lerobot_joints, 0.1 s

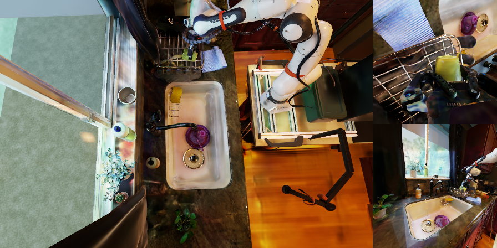R joints -63 20 34 -112 12 124 -20, 538 -240 143, 11 36 -93, 30 88 37, 66. Camera 569 446 1233, 0 -22 -98, -100 0 0
{"j1.pos": -63.1, "j2.pos": 20.0, "j3.pos": 34.0, "j4.pos": -112.3, "j5.pos": 12.0, "j6.pos": 124.2, "j7.pos": -20.4, "grip.pos": 73}

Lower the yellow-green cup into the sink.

{"j1.pos": -64.3, "j2.pos": 4.6, "j3.pos": 37.4, "j4.pos": -119.2, "j5.pos": 20.9, "j6.pos": 118.5, "j7.pos": -21.3, "grip.pos": 28}
